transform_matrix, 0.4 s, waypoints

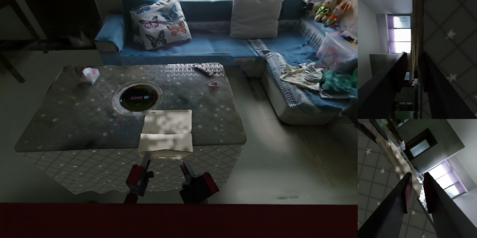R 381 -27 45, 89 44 12, 14 -52 84, 17. L 434 140 11, 97 -24 1, 1 0 -100, 20. Base. Head 0 52. Camera 94 0 722, 62 0 -78, 1 -100 0
right matrix: -0.432 0.141 0.891 0.381 0.735 -0.517 0.438 -0.027 0.522 0.844 0.120 0.045; gripper: 0.017
left matrix: -0.241 0.015 0.970 0.434 -0.971 0.003 -0.241 0.140 -0.007 -1.000 0.014 0.011; gripper: 0.020
base: 0.000 0.000 0.000
head: 0.000 0.905

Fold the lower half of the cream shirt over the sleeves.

right matrix: -0.422 0.418 0.805 0.377 0.259 -0.795 0.549 -0.084 0.869 0.440 0.227 0.047; gripper: 0.060
left matrix: -0.241 0.015 0.970 0.437 -0.971 0.003 -0.241 0.139 -0.007 -1.000 0.014 0.009; gripper: 0.000
base: 0.000 0.000 0.001
